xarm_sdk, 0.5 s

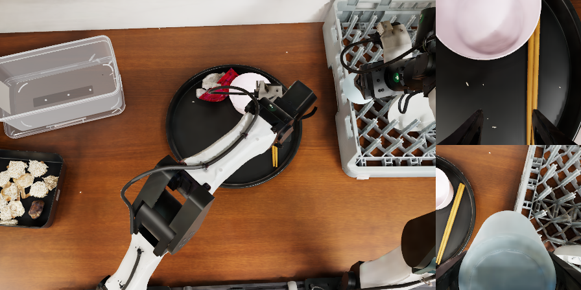R 418 -298 240, 47 10 -88, 19 -98 -1, 64. L 389 -85 83, 42 -3 -91, -5 -100 1, 44. Camera 28 47 893, 37 -2 -93, -5 -100 0
right.set_servo_cartesian([418.3, -297.8, 240.2, -179.4, -28.9, 10.6])
right.set_gripper_position(579)
left.set_servo_cartesian([388.8, -85.4, 83.5, 179.3, -25.0, -2.3])
left.set_gripper_position(394)

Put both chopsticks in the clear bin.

right.set_servo_cartesian([418.4, -297.8, 240.0, -179.4, -28.8, 10.6])
right.set_gripper_position(531)
left.set_servo_cartesian([397.6, -109.6, 75.3, 181.7, -26.5, -4.2])
left.set_gripper_position(399)
